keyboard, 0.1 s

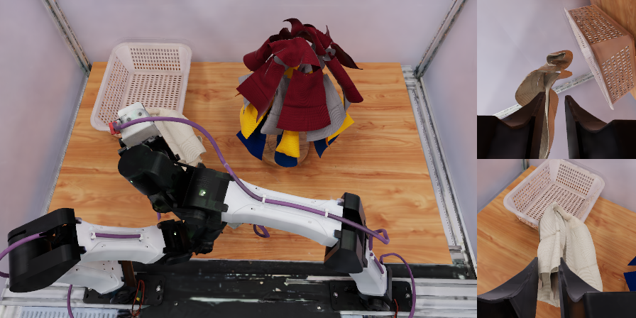R -201 621 404, -42 18 89, 88 -14 45, 19. L -112 788 416, 11 19 97, -44 89 -13, 21. Camera 962, -2 87 50, 100 2 0

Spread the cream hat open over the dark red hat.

R> x19
